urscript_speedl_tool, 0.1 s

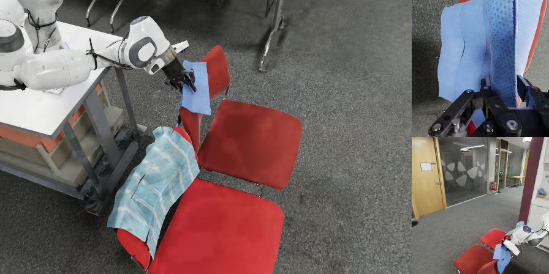R -64 960 947, 48 87 -14, 85 -50 -15, 40. Camera 1705, 0 80 60, 100 0 0

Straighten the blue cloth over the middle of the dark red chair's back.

speedl(in_tool([0.001, 0.005, 0.007, 0.12, -0.01, 0.00]), a=5)
rq_move(106)
